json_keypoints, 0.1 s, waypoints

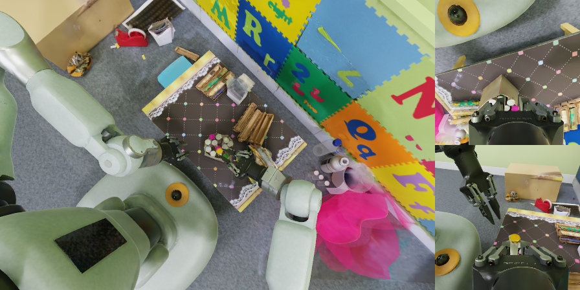R 418 -33 183, -13 83 -54, 98 17 3, 19. L 351 68 152, 44 -16 -88, 35 94 0, 27. Camera 324 -96 977, 13 11 -99, 68 -73 0
{"right": {"points": [433.3, -133.2, 247.4, 398.4, -36.7, 182.3, 436.8, -30.0, 183.3]}, "left": {"points": [298.2, 87.3, 258.2, 359.3, 89.8, 152.3, 343.1, 45.8, 152.3]}}

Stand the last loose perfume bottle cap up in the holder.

{"right": {"points": [433.8, -131.5, 246.4, 405.7, -33.6, 181.7, 430.9, -29.2, 182.3]}, "left": {"points": [296.8, 88.6, 257.4, 359.0, 89.7, 152.3, 343.2, 46.9, 152.5]}}
